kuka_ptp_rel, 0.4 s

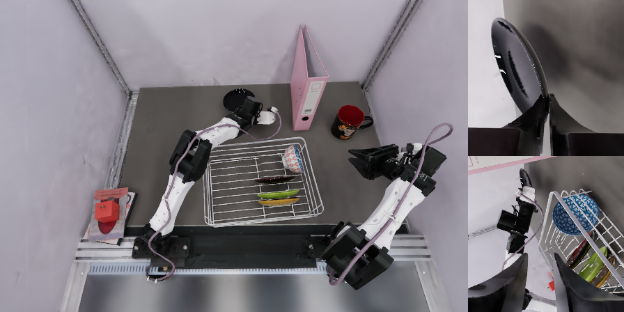R joints -46 55 51 -50 -53 42, 237 -340 246, 81 29 -51, -48 -18 -86, 30. L joints -36 142 112 -11 -18 62, 559 7 63, 77 -17 -62, -64 -9 -76, 6. Camera -154 16 964, 48 3 -88, 0 -100 -3

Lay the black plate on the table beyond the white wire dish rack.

R: GRIP(30.4)
L: PTP_REL {A1 -0.06, A2 0.43, A3 -0.11, A4 0.34, A5 -0.40, A6 -0.12}
L: GRIP(0.0)
